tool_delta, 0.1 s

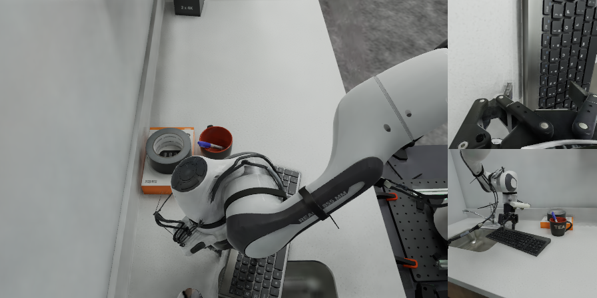R 34 845 310, 27 96 -5, 93 -27 -23, 83. Camera 865, 0 81 59, 100 0 0

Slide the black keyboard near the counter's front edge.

R499517506502499499500
